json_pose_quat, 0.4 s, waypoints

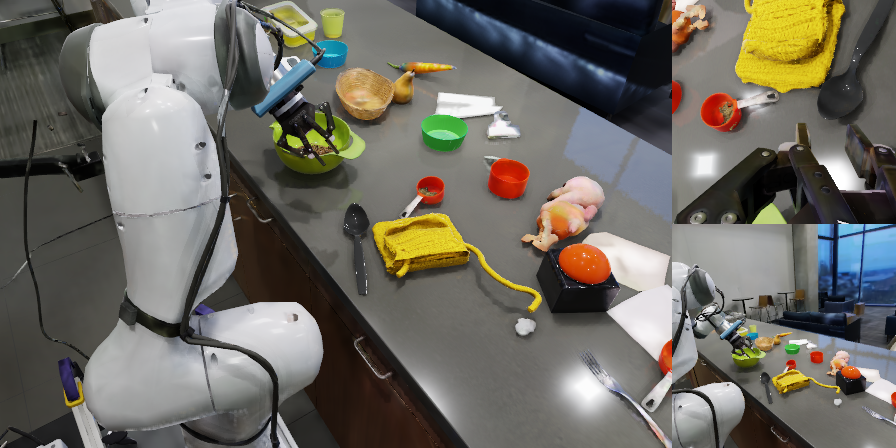R 417 395 153, 33 -62 -71, -88 6 -47, 33. Camera -50 -331 786, 40 60 -69, 83 -56 0
{"arm": {"position": [0.417, 0.395, 0.153], "rotation": [0.066, 0.570, -0.727, 0.377], "gripper": 0.033}}

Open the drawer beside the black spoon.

{"arm": {"position": [0.324, 0.442, 0.130], "rotation": [-0.192, 0.583, -0.692, 0.379], "gripper": 0.034}}
